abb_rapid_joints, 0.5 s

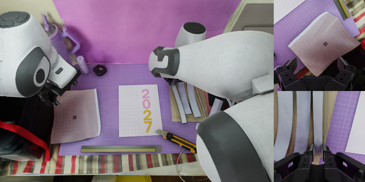R joints 39 36 -26 -113 26 143 119, 596 -165 36, 1 1 -100, -21 98 1, 17. L joints 20 -7 -26 -144 -4 138 72, 449 261 176, 0 0 -100, -87 50 0, 85. Camera 154 2 757, 47 0 -88, 2 -100 1
T_ROB_R: MoveAbsJ [38.5,35.8,-25.9,-112.8,26.0,143.3,118.6], vmax, fine, tool0;
T_ROB_R: g_MoveTo 16.6;
T_ROB_L: MoveAbsJ [19.7,-7.2,-25.6,-144.5,-4.5,137.7,72.5], vmax, fine, tool0;
T_ROB_L: g_MoveTo 84.9;

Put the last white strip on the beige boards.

T_ROB_R: MoveAbsJ [38.8,35.8,-26.2,-112.7,25.3,142.8,119.3], vmax, fine, tool0;
T_ROB_R: g_MoveTo 0.2;
